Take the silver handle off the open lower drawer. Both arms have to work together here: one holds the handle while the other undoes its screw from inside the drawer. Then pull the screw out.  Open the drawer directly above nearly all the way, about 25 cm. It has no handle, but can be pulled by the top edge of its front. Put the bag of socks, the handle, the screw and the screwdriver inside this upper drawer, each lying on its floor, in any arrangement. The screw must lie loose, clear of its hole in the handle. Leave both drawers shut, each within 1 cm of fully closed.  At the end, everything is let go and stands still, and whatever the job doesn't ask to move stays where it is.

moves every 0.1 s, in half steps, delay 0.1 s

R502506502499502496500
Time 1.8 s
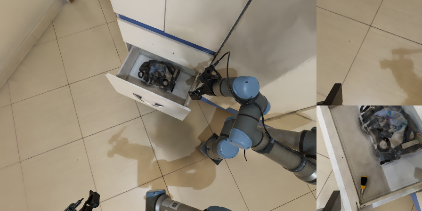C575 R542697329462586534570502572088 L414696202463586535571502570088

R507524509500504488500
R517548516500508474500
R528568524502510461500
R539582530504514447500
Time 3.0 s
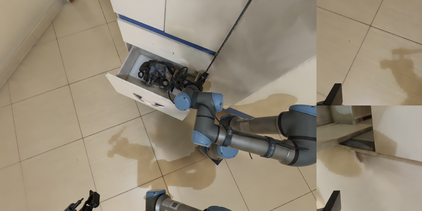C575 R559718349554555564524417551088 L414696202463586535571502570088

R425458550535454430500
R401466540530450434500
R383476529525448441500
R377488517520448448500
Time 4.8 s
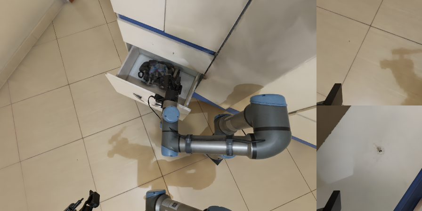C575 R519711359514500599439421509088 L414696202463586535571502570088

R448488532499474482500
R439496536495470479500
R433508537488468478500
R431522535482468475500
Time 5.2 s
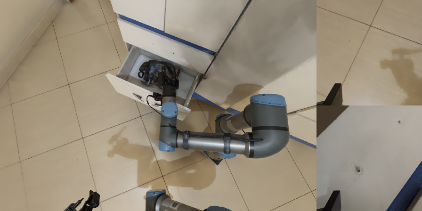C575 R508709366497502600428430499088 L414696202463586535571502570088

R436536528478466473500
R439552524469466472500
R450568514461466474500
R462580504453470473500
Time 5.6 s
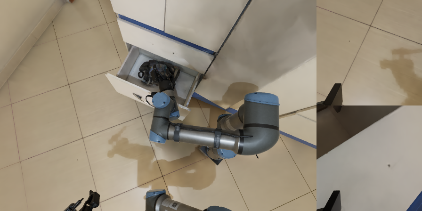C575 R497718370477523595418443494088 L414696202463586535571502570088

R478590489447474474500
R494594477441480475500
R512594462438484477500
R528588447434490480500
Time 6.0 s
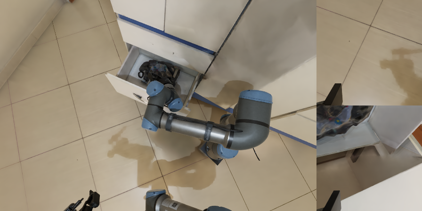C575 R495732367471554579411454498088 L414696202463586535571502570088

R540578435430496481500
R547562424430504481500
R552544417430508483500
R551528413435512484500
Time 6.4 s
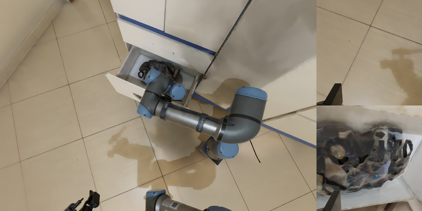C575 R503747353480588543406471517088 L414696202463586535571502570088

R549514415439514485500
R544500418443516485500
R539490425449518488500
R530482434456518489500
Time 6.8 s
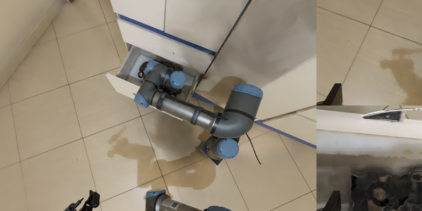C575 R512747338491599509406489534088 L414696202463586535571502570088

R522482448466514491500
R514484461475510494500
R508490476485506496500
R504496489494504499500
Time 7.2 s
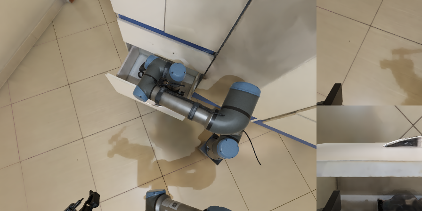C575 R515744330496600492409499541088 L414696202463586535571502570088

hold
hold
hold
hold
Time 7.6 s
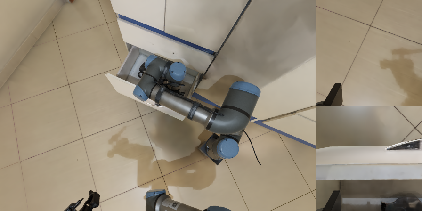C575 R515745330496600491409500542088 L414696202463586535571502570088

R497500492500500500483
R491500483500500500483
R491500481500500500483
R491500483500500500479
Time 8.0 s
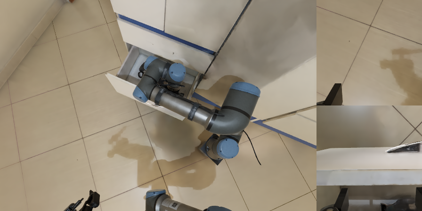C575 R514744328496600491409500542071 L414696202463586535571502570088

R494500485500500500482
R491500483500500500482
R494500487500500500494
R494500487500500500482
